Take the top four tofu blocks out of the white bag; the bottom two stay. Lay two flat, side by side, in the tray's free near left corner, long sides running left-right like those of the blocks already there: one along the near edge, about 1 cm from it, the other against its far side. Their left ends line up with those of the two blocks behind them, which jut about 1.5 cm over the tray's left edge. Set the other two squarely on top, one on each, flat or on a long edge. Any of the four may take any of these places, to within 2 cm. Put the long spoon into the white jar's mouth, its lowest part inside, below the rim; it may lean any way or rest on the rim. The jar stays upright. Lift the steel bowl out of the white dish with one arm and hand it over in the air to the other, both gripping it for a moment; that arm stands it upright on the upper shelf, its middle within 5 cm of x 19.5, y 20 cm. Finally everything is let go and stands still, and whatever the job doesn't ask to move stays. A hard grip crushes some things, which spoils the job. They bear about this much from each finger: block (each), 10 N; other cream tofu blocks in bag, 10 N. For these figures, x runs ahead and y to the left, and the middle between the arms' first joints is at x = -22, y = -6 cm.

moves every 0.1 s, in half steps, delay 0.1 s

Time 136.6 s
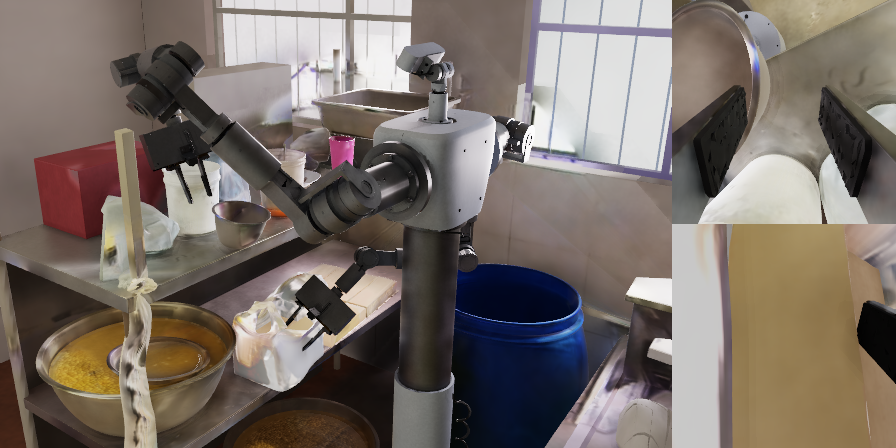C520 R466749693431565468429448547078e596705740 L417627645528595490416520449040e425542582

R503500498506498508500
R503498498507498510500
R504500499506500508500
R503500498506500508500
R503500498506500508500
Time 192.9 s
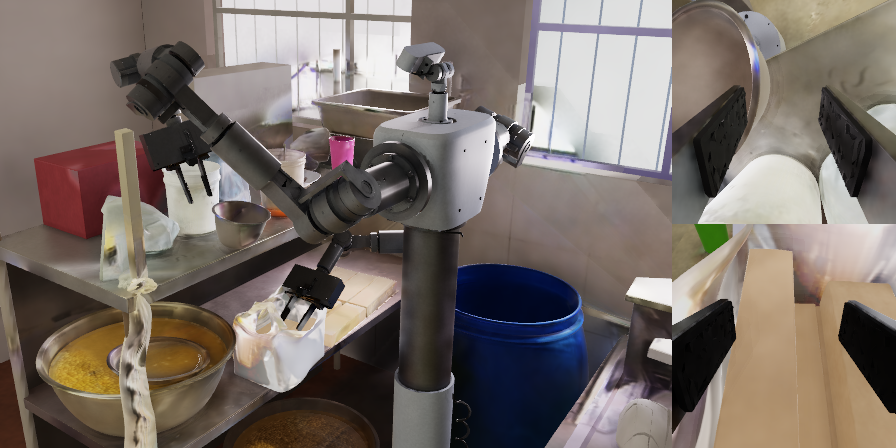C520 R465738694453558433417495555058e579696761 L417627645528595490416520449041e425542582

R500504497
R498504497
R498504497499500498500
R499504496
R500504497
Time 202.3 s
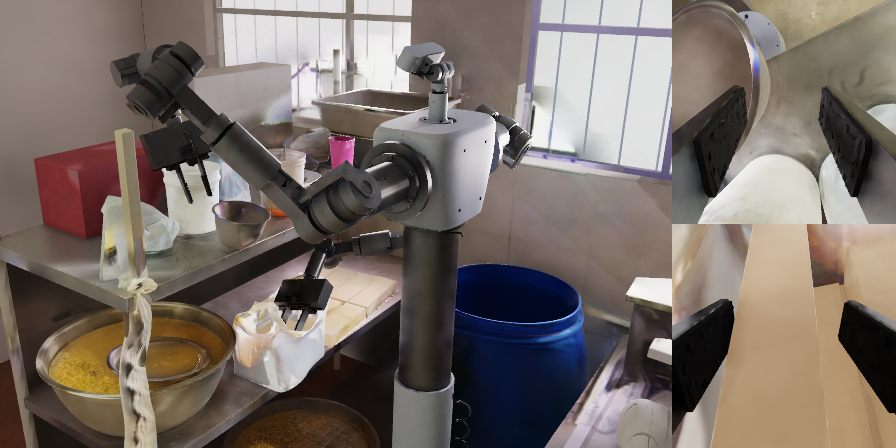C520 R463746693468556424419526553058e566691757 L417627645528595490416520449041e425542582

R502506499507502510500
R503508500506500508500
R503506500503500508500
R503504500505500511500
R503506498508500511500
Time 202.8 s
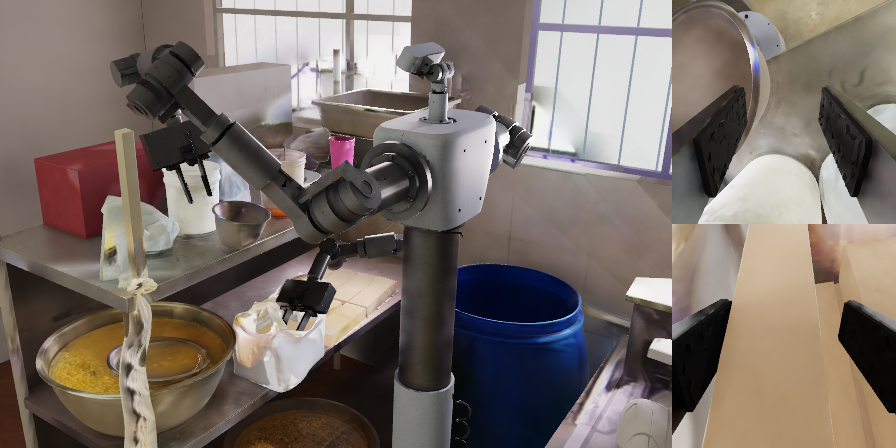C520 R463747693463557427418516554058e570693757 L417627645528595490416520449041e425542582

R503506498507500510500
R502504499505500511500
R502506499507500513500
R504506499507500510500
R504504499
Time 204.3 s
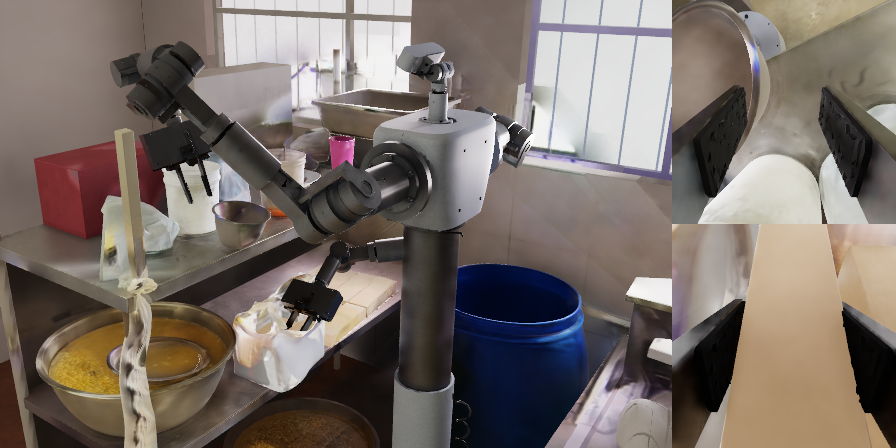C520 R465748692456558432417501555043e577696756 L417627645528595490416520449041e425542582

R505500496
R502498496501500502500
R502500496
R503500498
hold
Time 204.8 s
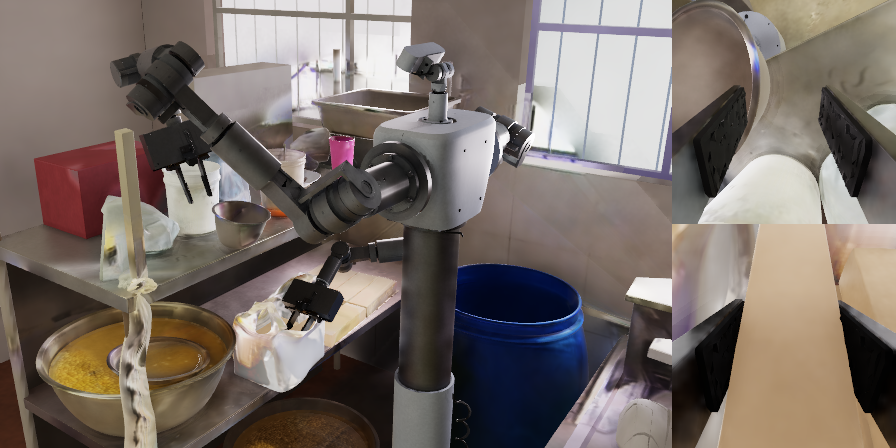C520 R465748691455558432416499555042e578697756 L417627645528595490416520449041e425542582

hold
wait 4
R500500500500502500495
R500500500503506500495
R502500499503504500495
R500500500500500500495
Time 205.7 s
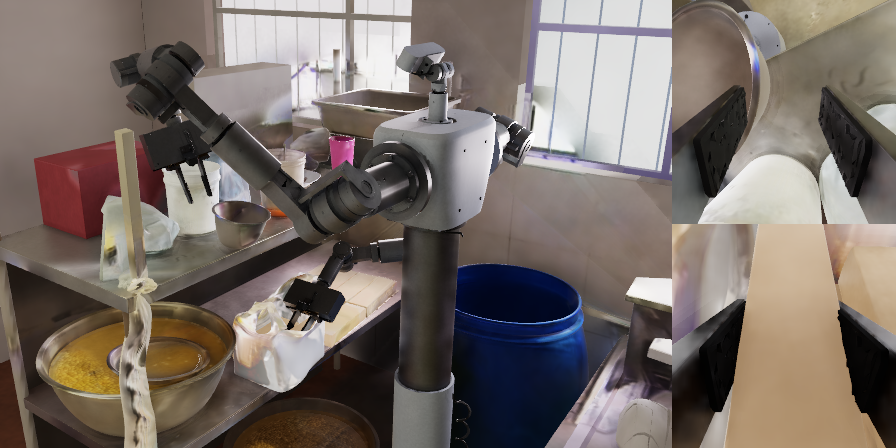C520 R465748691454559434418499557040e580697756 L417627645528595490416520449041e425542582

R500500500500500500495
R500500500500500500507
hold
hold
hold
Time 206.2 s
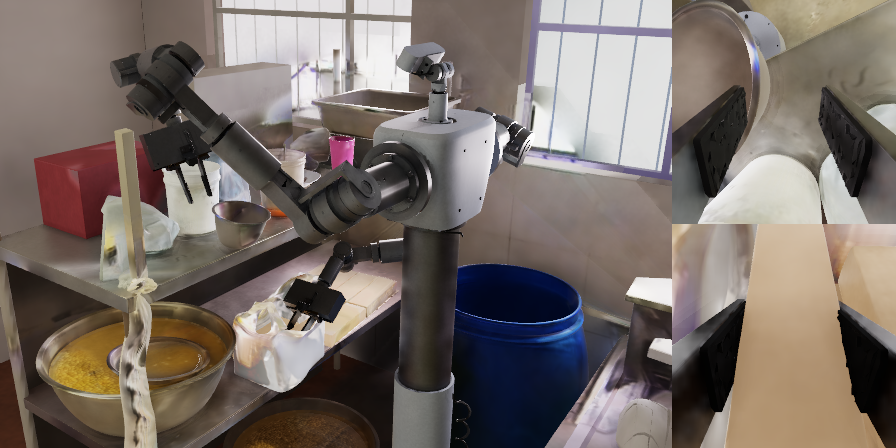C520 R466748691454559434418499557040e580697756 L417627645528595490416520449041e425542582

R498494501
R497490500
R496486501
R494482502
R496488501
R497496500
hold
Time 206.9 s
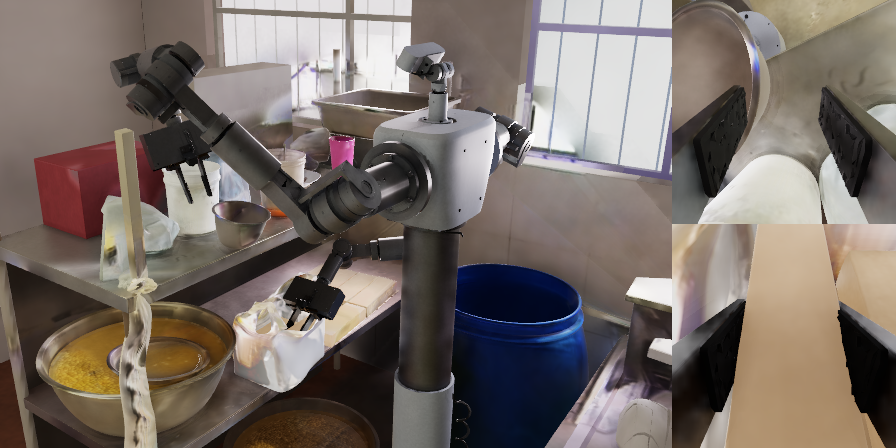C520 R466747692454560434418500557040e579697757 L417627645528595490416520449041e425542582

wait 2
R498494501
R500490503
R497486502
R495484504
R494480505498500501500
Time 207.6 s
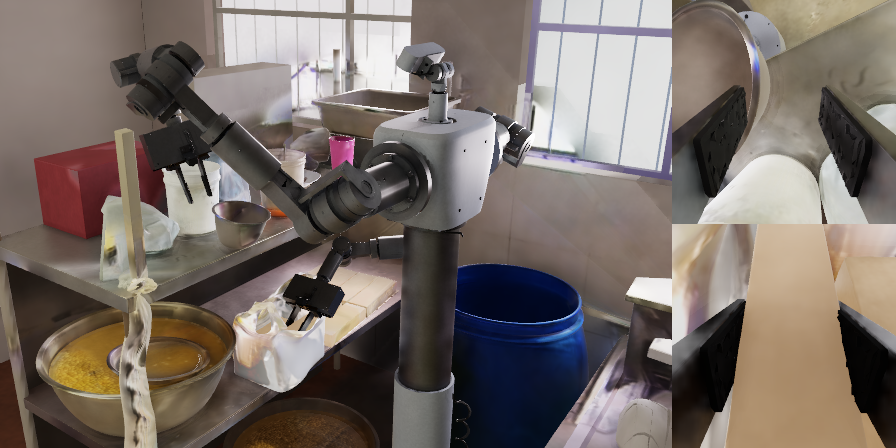C520 R465744692454559434418500557040e579697758 L417627645528595490416520449041e425542582

R492476506497500502500
R491470504494500505500
R491464504494500505500
R495456504491500504500
R498450501489500505500
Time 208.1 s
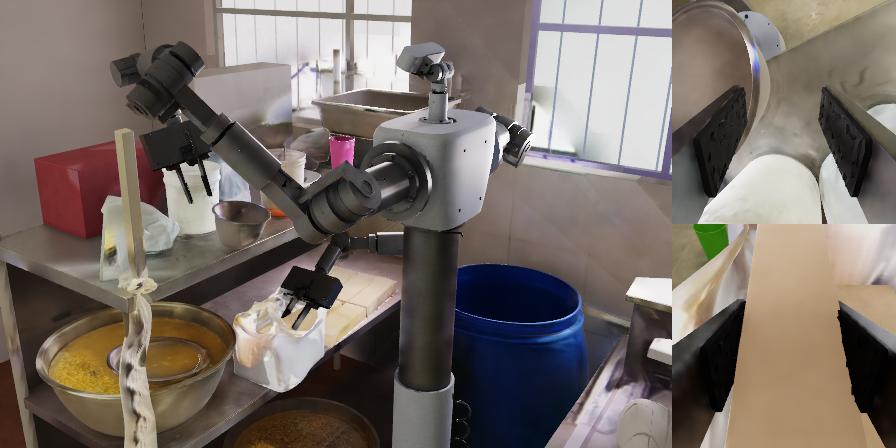C520 R463736693453555431418500557040e578696759 L417627645528595490416520449041e425542582

R498442501490502507500
R498436501489500508500
R500430503486500508500
R500426503486500508500
R500458503491500504500
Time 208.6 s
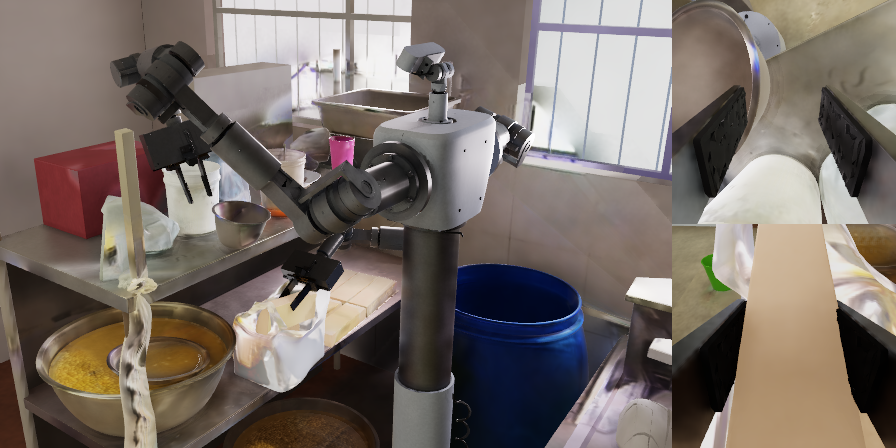C520 R463719693449543426418500557040e580697761 L417627645528595490416520449041e425542582

R501492502
hold
hold
hold
R497504520502502499500e501500504
R498520576506504498500e507498517
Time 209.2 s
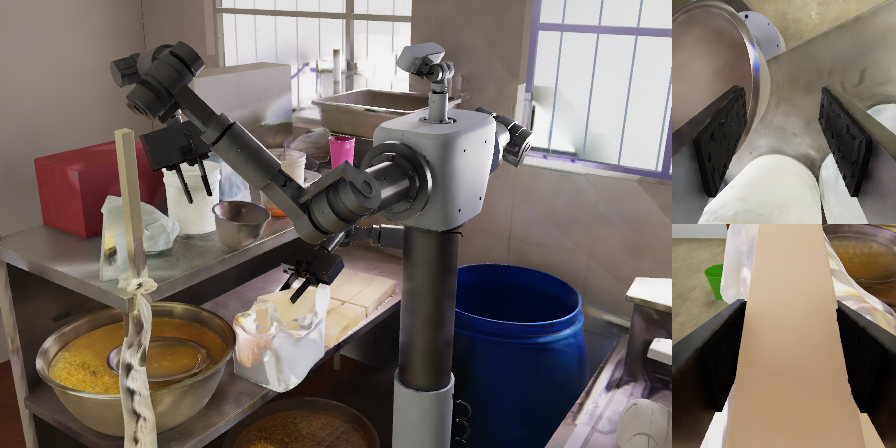C520 R463716694448541425418501557040e581697762 L417627645528595490416520449041e425542582

R502534642510508497500e518498531
R512540694512512496500e525496544
R529536716512512496500e529494550
R544524718510512497500e530490555
R553512696509510499500e529490550
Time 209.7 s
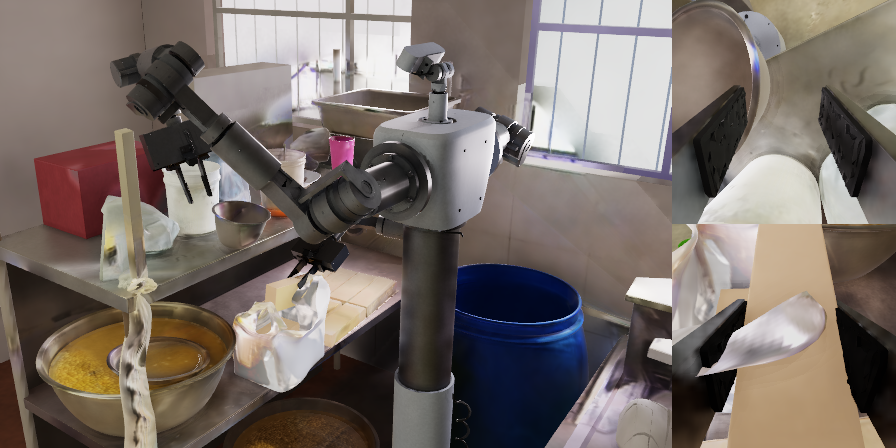C520 R467724739444549434423498564040e586695771 L417627645528595490416520449041e425542582

R549502652507508500500e522490541
R531498591e513494525
R513498532e504498509
R502498506
hold
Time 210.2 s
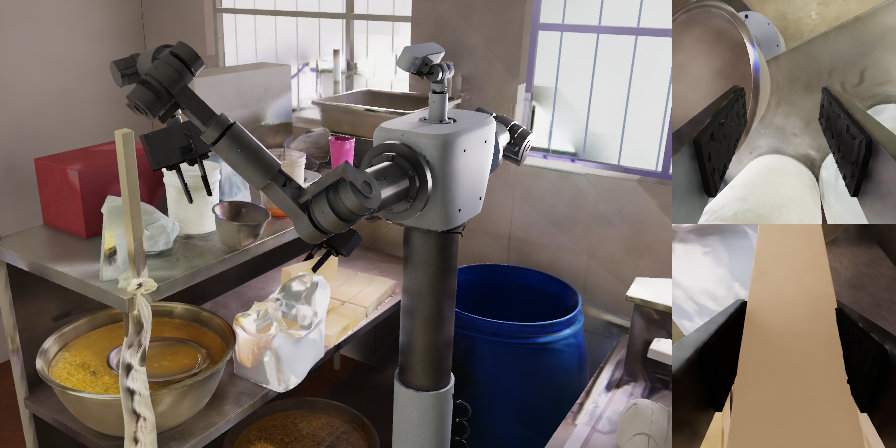C520 R476724766441552438426495567040e590693778 L417627645528595490416520449041e425542582

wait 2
R500512497502498499500e496498501
R505542489504490495500e482492503
R511570482506480491500e469484508
R518580480506476488500e461480511
R520570480505478489500e463480510
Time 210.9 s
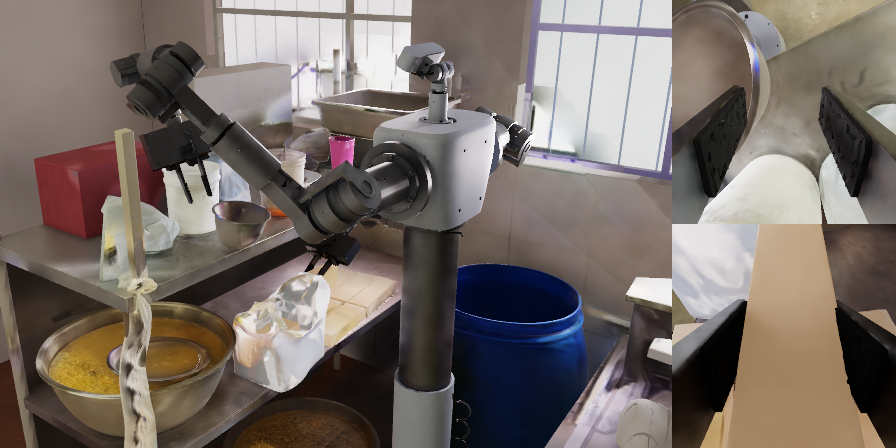C520 R477736764450556434419497559040e586692779 L417627645528595490416520449041e425542582

R518544487503484493500e475486506
R506514495502494496500e490494503
hold
hold
hold
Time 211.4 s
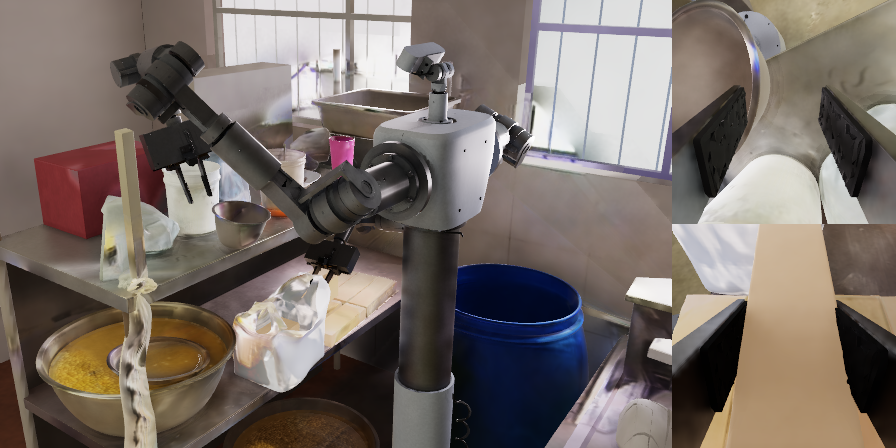C520 R480743761459560431414499551040e582689780 L417627645528595490416520449041e425542582

hold
R501512502498500501500e497500500
R504532505e493498497
R504534505498500501500e493498497
R501514502e494498499
hold
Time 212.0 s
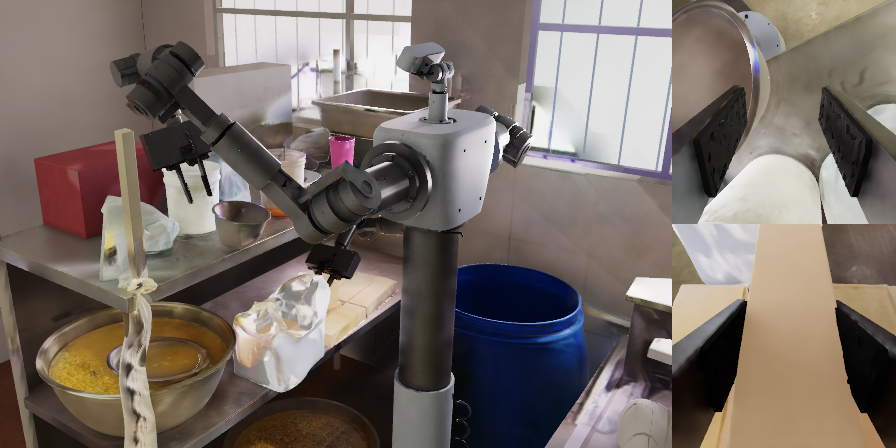C520 R481747762458558430414500551040e581689780 L417627645528595490416520449041e425542582

hold
hold
hold
R500502500500500500540
R500502500500500500540
R500500500500500500536
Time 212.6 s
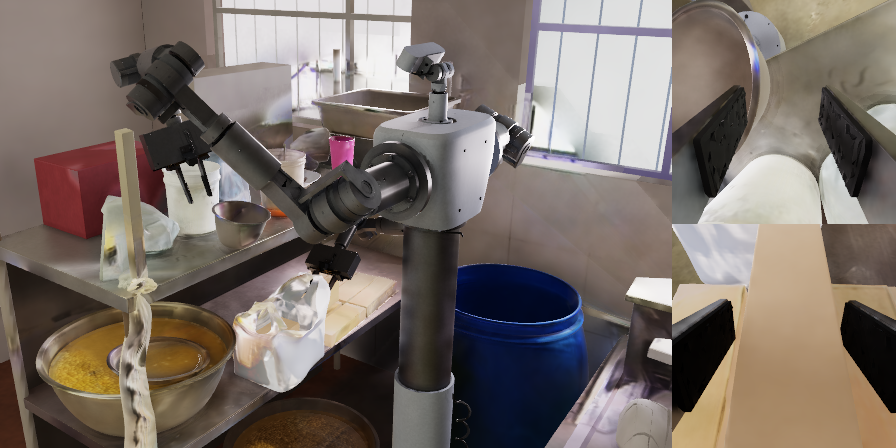C520 R480748762458558430414499551080e581689780 L417627645528595490416520449041e425542582

R500500500500500500515
hold
hold
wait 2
R500470500
R500440500
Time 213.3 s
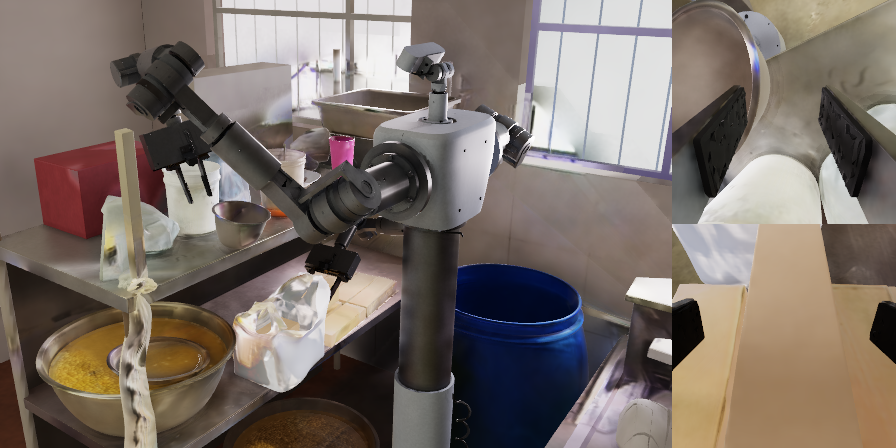C520 R480745762458558430414499551094e582690779 L417627645528595490416520449041e425542582

R499436478500498510500
R499440458502498520500
R501440450504500522500
R501442450504500522500
R499442451504498522500
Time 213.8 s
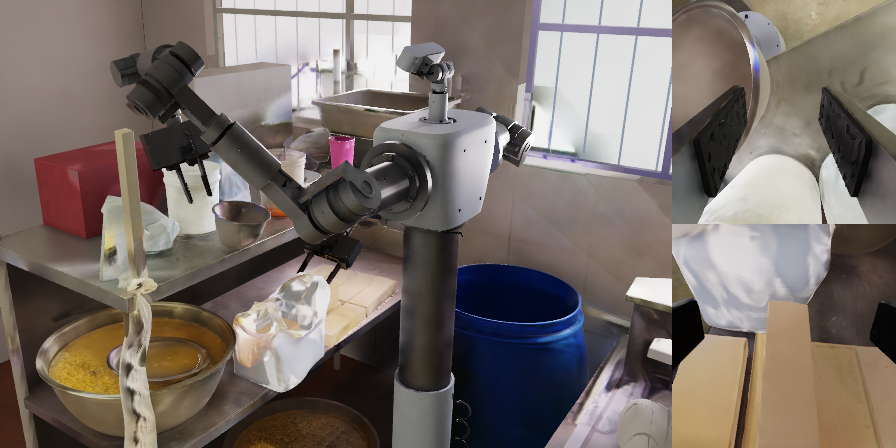C520 R479728754450553431415485550094e588694777 L417627645528595490416520449041e425542582

R499440451502498523500
R502466472501500512500
R503496493
hold
hold
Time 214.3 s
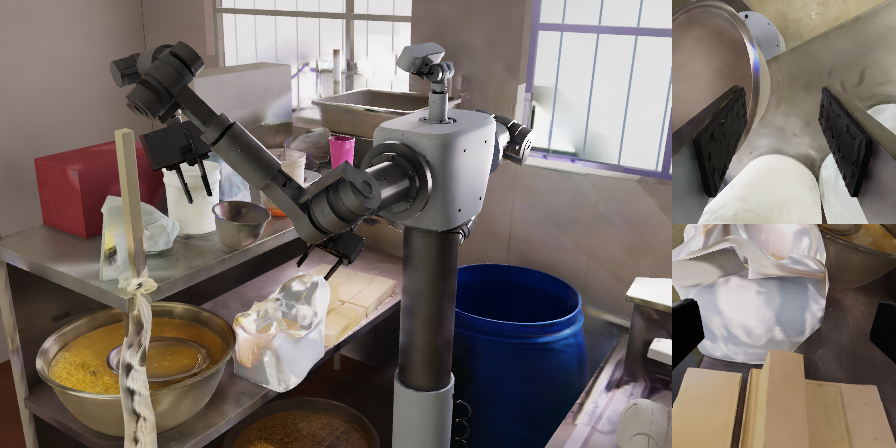C520 R479719746445548432417474549094e593697771 L417627645528595490416520449041e425542582

hold
R487506489e493500493
R459526463503504498500e475502476
R424544429508508494500e454502457
R400548400514510495500e438500441
R390542382517510500500e431496432
R392528375518506504500e429490430
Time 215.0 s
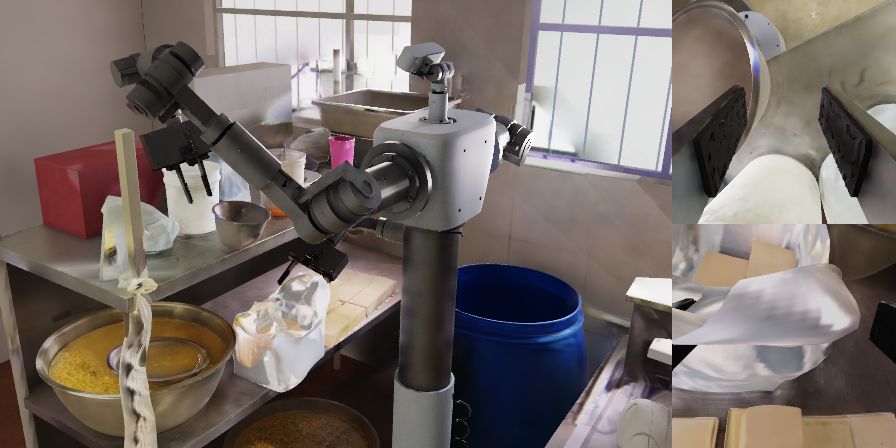C520 R462730730442555440419473553094e584698762 L417627645528595490416520449041e425542582

R406510381519504509500e434486437
R427494402517502510500e451486449
R457492440510500507500e468490469
R482494476e488496487
R496500495
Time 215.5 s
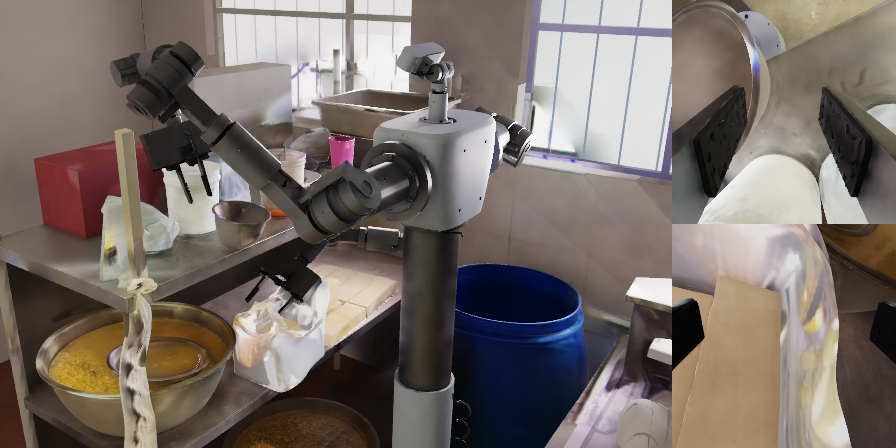C520 R443732706437559449423461550094e571695749 L417627645528595490416520449041e425542582

hold
hold
hold
R492504506512502506500
R481508511523506515500
R478508511525508517500
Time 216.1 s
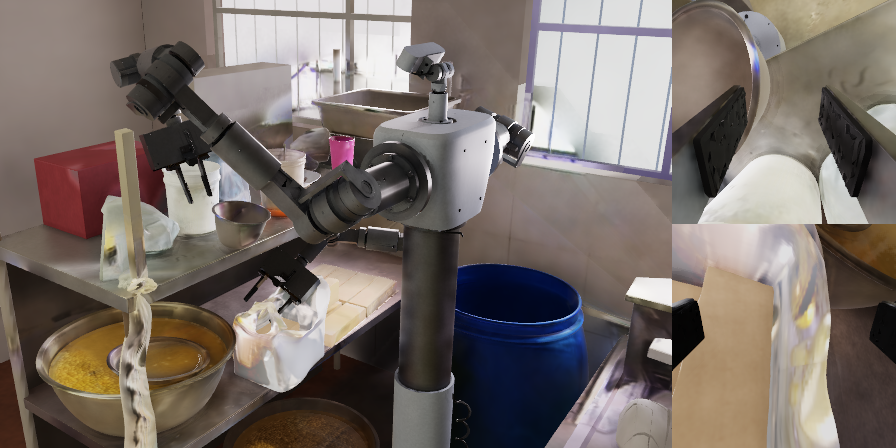C520 R439732708432559457427452548094e571696748 L417627645528595490416520449041e425542582

R480508510525508517500
R480508510525506517500
R481508509523506515500
R487504507514504509500
R491506504511504509500
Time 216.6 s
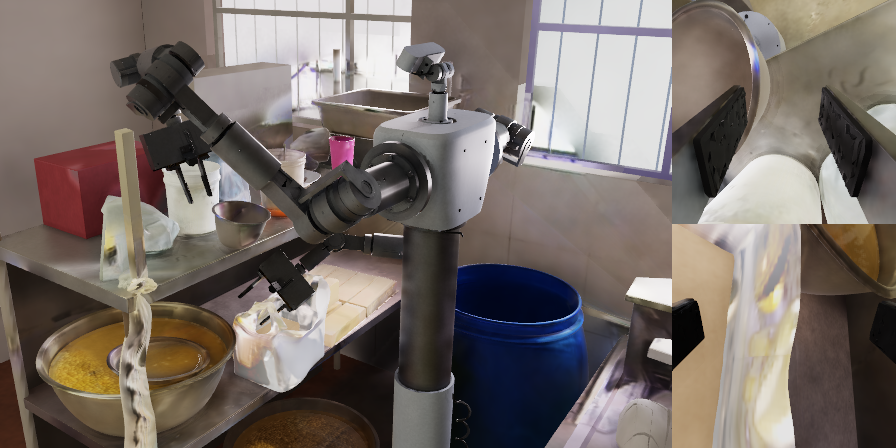C520 R435734710423557472437434541094e574698742 L417627645528595490416520449041e425542582

R487510507517508513500
R492508503511506509500
R494506502509504506500e505502494
R492508506513504508500e506502491
R491506504513504511500
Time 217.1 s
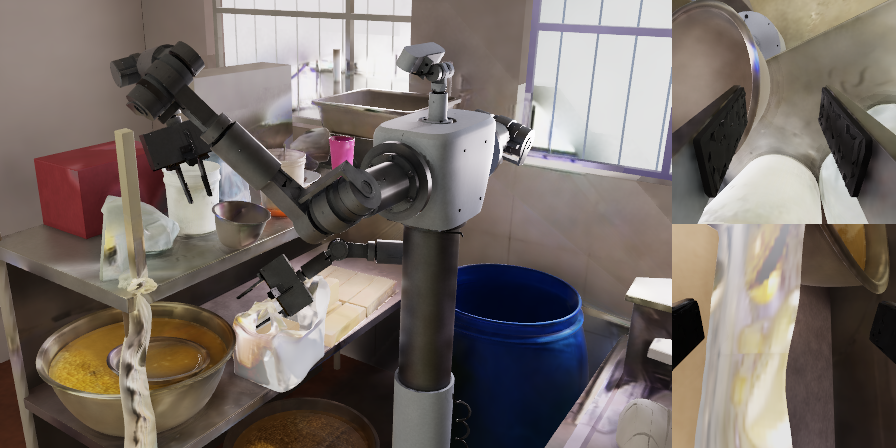C520 R433736712417553483445425536094e577699738 L417627645528595490416520449041e425542582

R491506504507504507500
R494508502
R494506502
R494506505e493496515
R495506504e495498516
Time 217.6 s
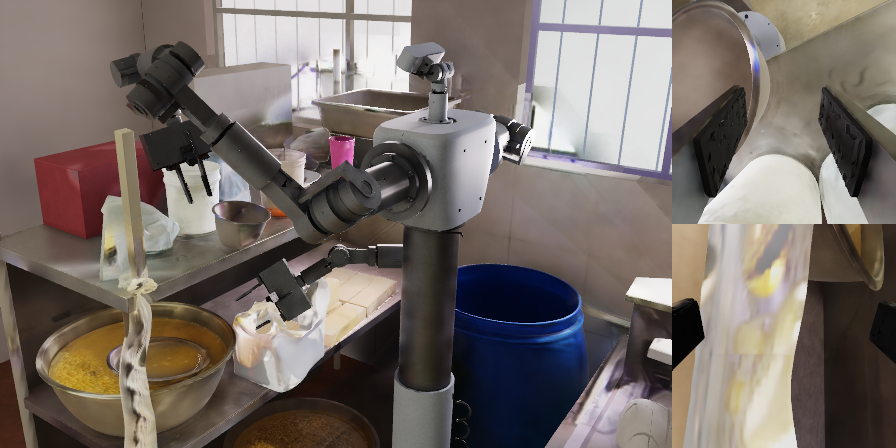C520 R431738712415551487448421534094e577699736 L417627645528595490416520449041e425542582

R495502504501500502500
R495504504
R497504502
R497502502501500502500
R497502502
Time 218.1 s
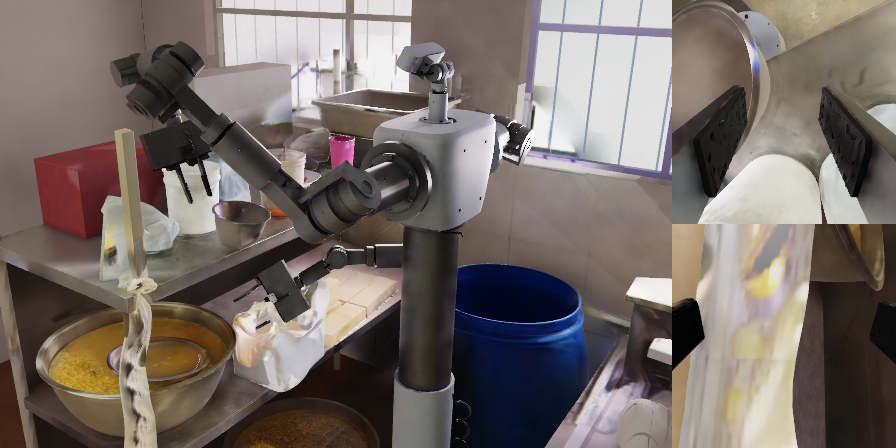C520 R430739712415550486449421534094e576699737 L417627645528595490416520449041e425542582

R497502502
R497502502
R498504504
R498504504
R497502502
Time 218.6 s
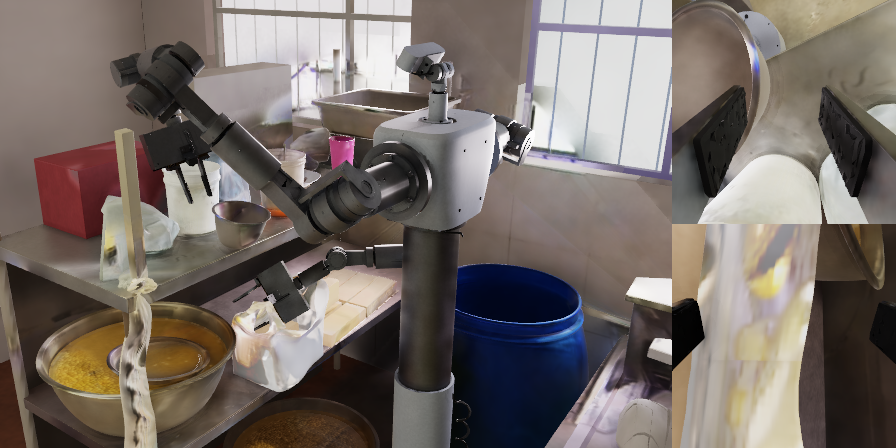C520 R429740713414550486449421534094e575698738 L417627645528595490416520449041e425542582

R497504502
R500506503e497498512
R501506502e497498512
R501504502
R498504501
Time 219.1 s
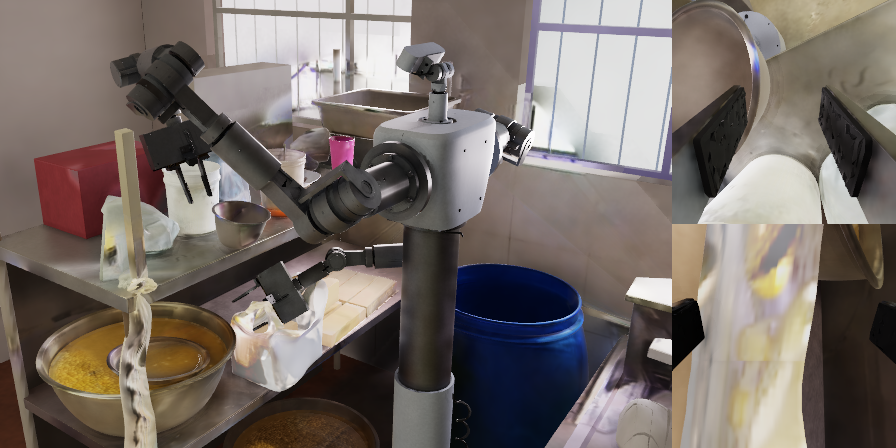C520 R429740713414549487450421534094e575698740 L417627645528595490416520449041e425542582

R498502501
R501502502
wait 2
R503504500504500499500
R504506499
R506506498
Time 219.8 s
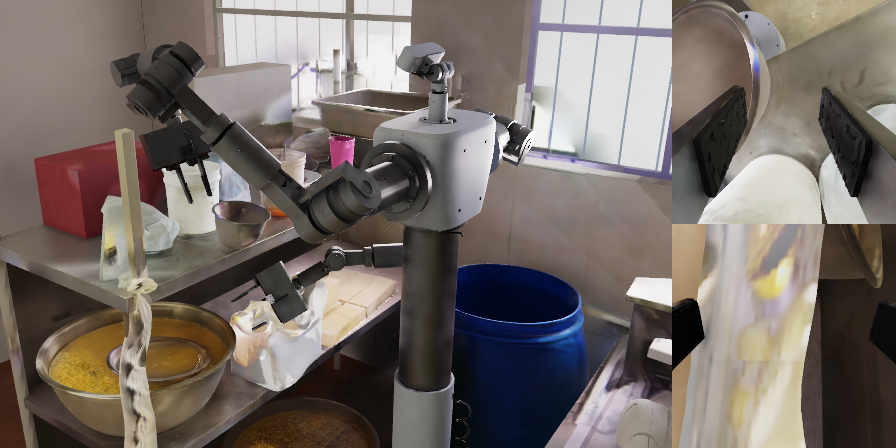C520 R428740713414549487450420533094e574698739 L417627645528595490416520449041e425542582

R506504498
R506504498
R508504497
R508504497
R505504496
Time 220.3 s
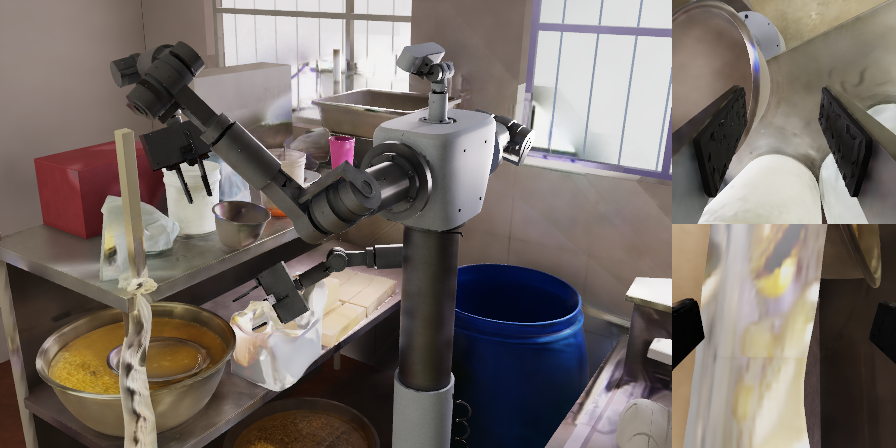C520 R429740713413549488450419533094e576698738 L417627645528595490416520449041e425542582

R505502496
R506502498
R506504498
R505504496
R505502496e501500509
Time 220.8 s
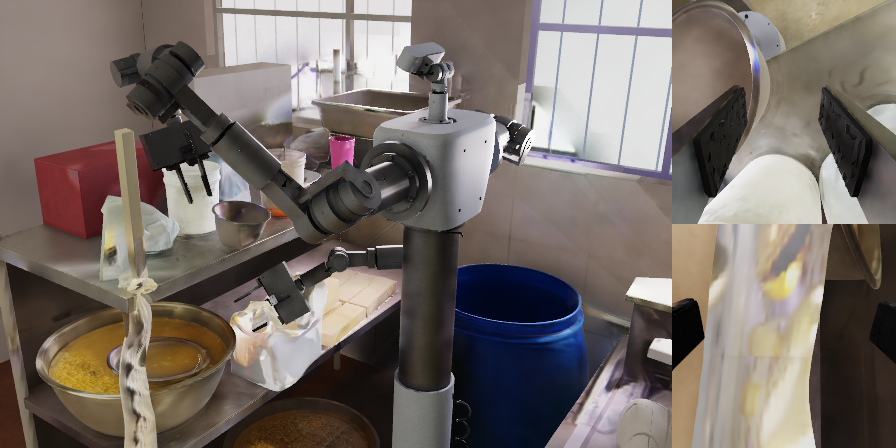C520 R430740713413549488450419532094e577699738 L417627645528595490416520449041e425542582

R506502498e501500512
R506504498
R505504496
R505502496
R506502498
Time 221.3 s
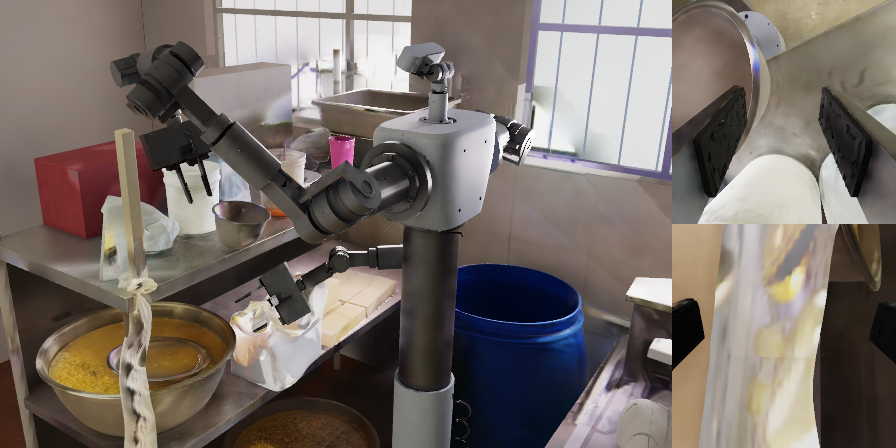C520 R431740712413549488450419532094e577699739 L417627645528595490416520449041e425542582

R504504499
hold
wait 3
R499494498501502502500
R496488498504504502500
R493488500510504510500
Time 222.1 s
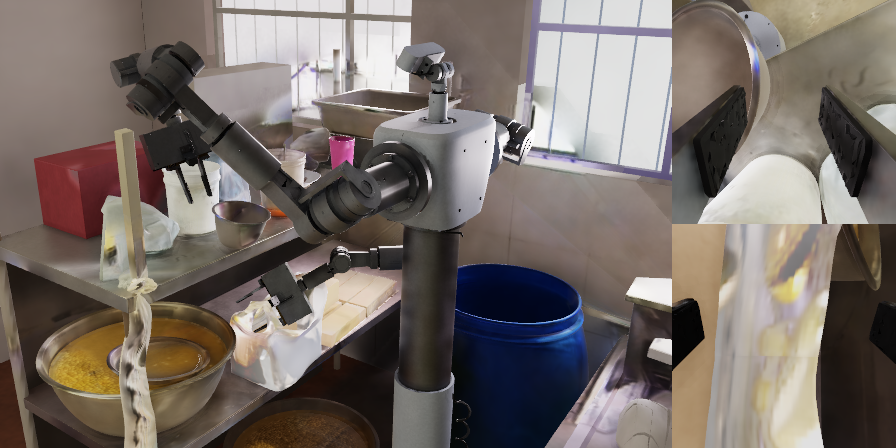C520 R432740712413549489451419532094e578700737 L417627645528595490416520449041e425542582

R491488504515506517500
R494496505510504510500
R496500501504502502500
R496502501503502500500
R496502501502502503500
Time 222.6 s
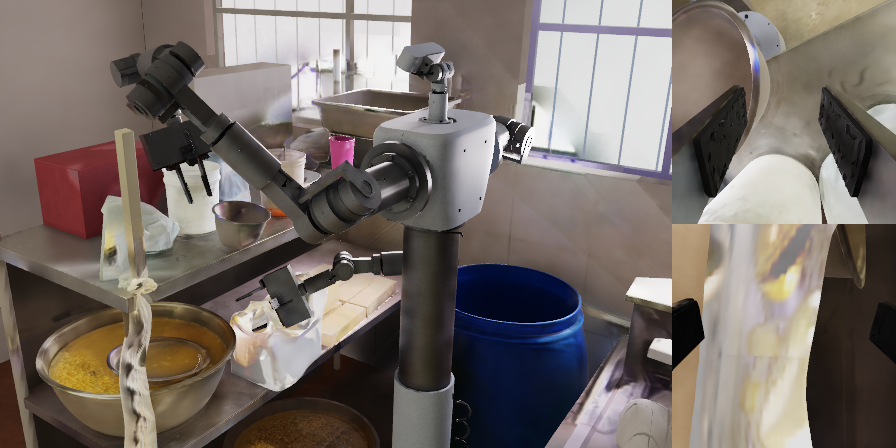C520 R430738712410542496458413527094e580700730 L417627645528595490416520449041e425542582

R497502502
R498504501
R498502501
R498504501
R498504501
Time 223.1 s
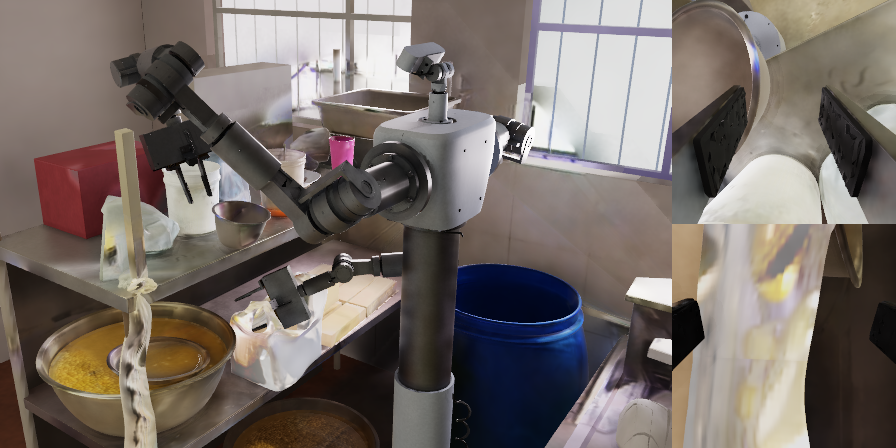C520 R430739712409541497459412526094e580700729 L417627645528595490416520449041e425542582

R498504501
R500506500
R500506500
hold
hold
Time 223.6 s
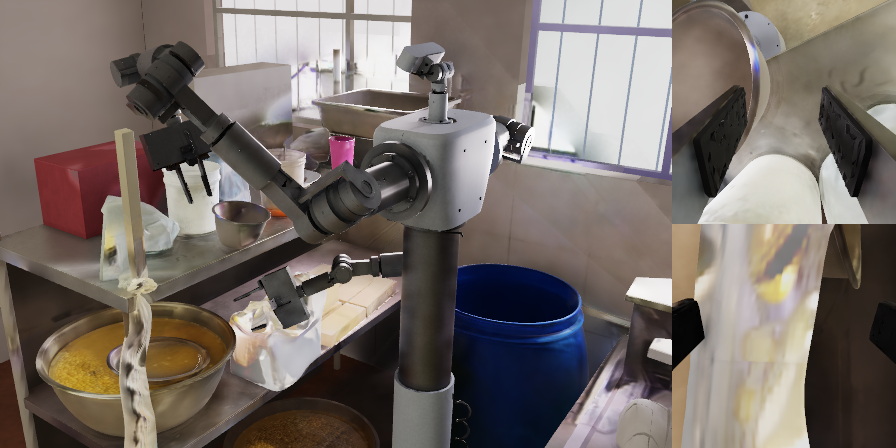C520 R429739712409541497460412526094e579700729 L417627645528595490416520449041e425542582

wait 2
R503504500499500496500
R503504500498500494500
R501506502494498492500
R501506502490496490500
R503506500494498492500
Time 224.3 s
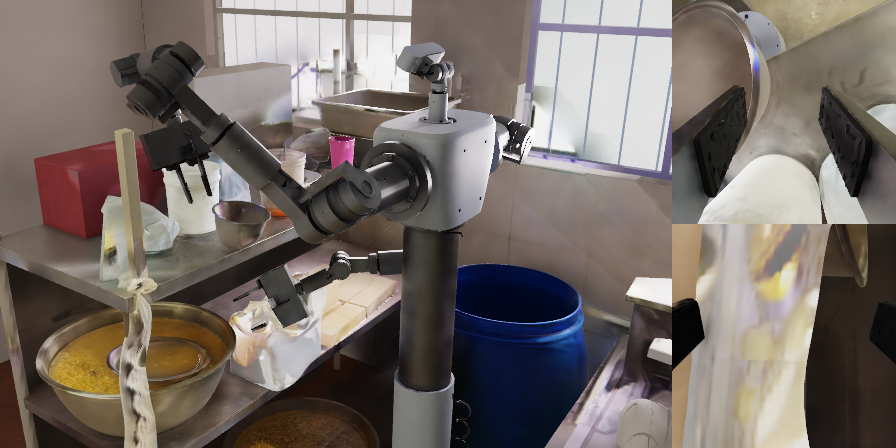C520 R429739713411544495456415529094e578699732 L417627645528595490416520449041e425542582

R503506500494498492500
R503508500490496490500e483492537
R501508502491498491500
R501506502494498492500
R503506498492496489500
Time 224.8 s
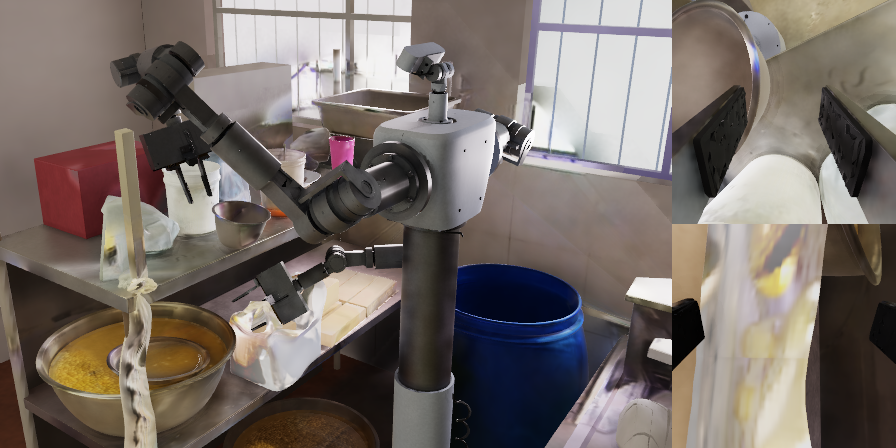C520 R428740713414549490450420533094e574698738 L417627645528595490416520449041e425542582

R505506496494496492500
R506506498496498495500e496496515
R508506497
R506504498
R503504498
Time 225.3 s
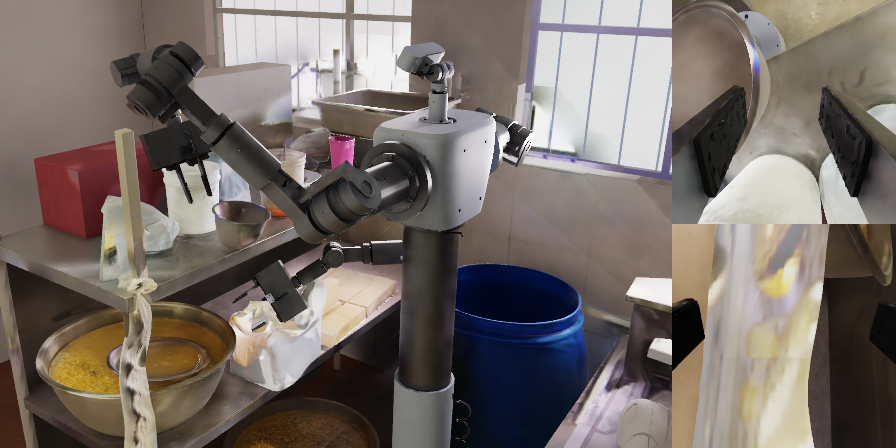C520 R429740713416552486446423536094e573697742 L417627645528595490416520449041e425542582

R503504498
R504504499
R503504498
R503504498
R504504499
R503504498
R503504498
R507494500505502504500
R511484502510504510500
R511488505511504512500
R508492504512504513500
R508494504512504513500
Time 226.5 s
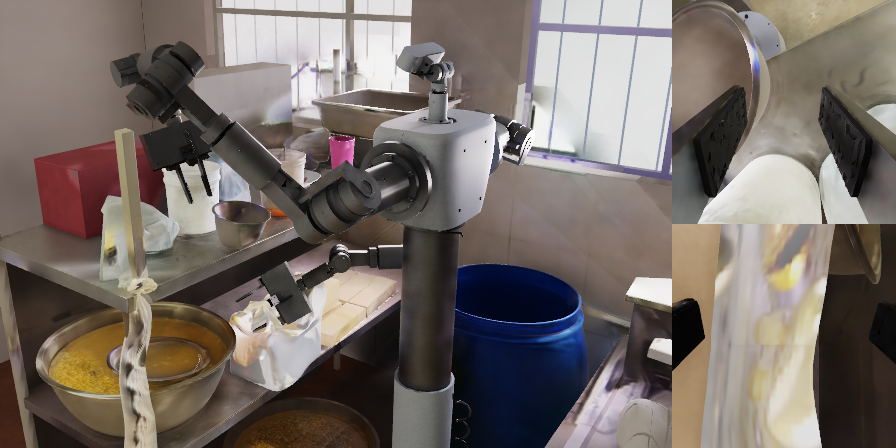C520 R431740714413548492452418531094e578700737 L417627645528595490416520449041e425542582

R508494504511504512500
R508496504511504512500
R508498501511504512500
R507500500508504511500
R506502501508502511500
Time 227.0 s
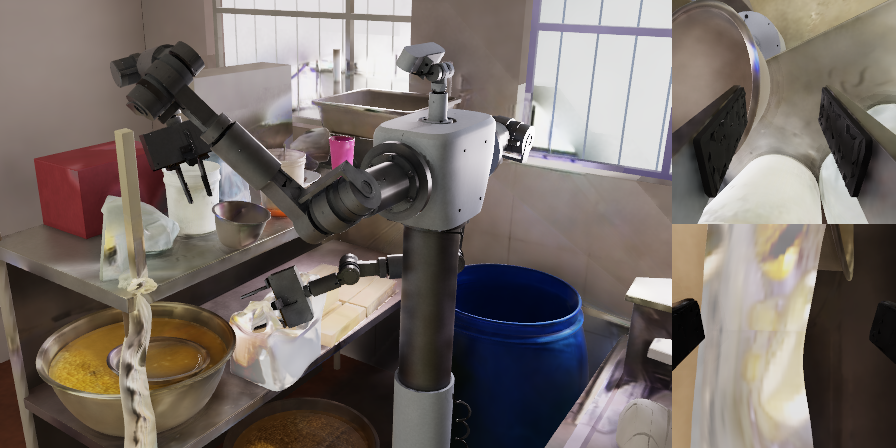C520 R433738715407537500464409523094e585702729 L417627645528595490416520449041e425542582

R506502501507502507500
R503502500
R500502500
R498504501
R498506501
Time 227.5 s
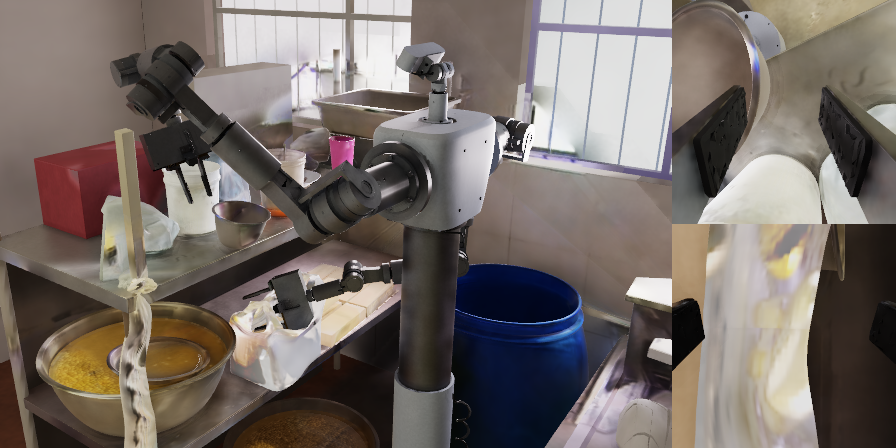C520 R434739714405532502469407520094e587702725 L417627645528595490416520449041e425542582

hold
R498504501
R497502502
R498502504
R498502504
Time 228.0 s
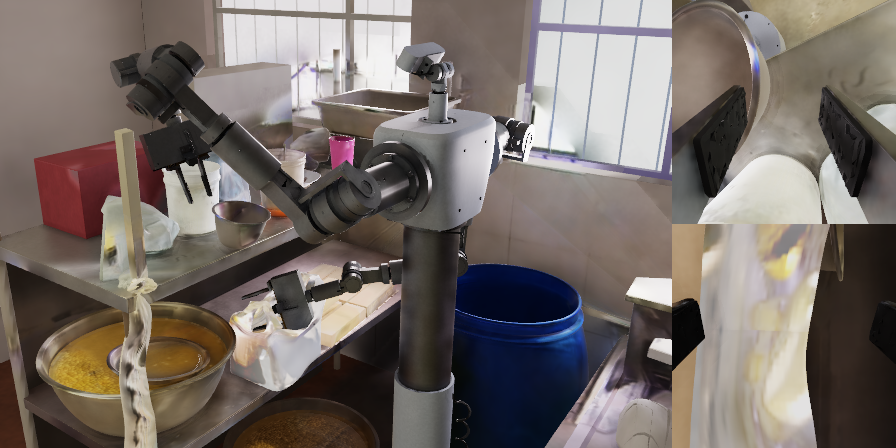C520 R433739715405532502469407519094e586702725 L417627645528595490416520449041e425542582

R497502502
R497502502
hold
hold
hold
